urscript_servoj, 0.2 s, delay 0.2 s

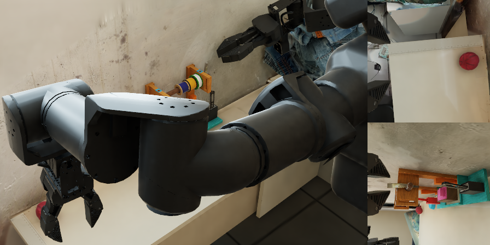R joints -81 -66 94 -101 116 -2 -31, 506 -81 236, 27 90 -34, -96 25 -10, 22. L joints -30 112 -36 -106 100 70 -5, 299 541 152, 8 1 -100, -10 -99 -2, 63. Camera -318 775 904, 60 -51 -61, -65 -76 0
servoj([-1.4154, -1.1492, 1.6443, -1.7663, 2.0266, -0.0286, -0.5445]) # right
rq_move(202) # right
servoj([-0.5225, 1.9499, -0.6349, -1.8440, 1.7445, 1.2177, -0.0933]) # left
rq_move(106) # left

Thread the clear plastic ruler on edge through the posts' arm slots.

servoj([-0.4138, 1.8917, -0.6444, -1.7282, 1.7075, 1.1858, -0.1165]) # left
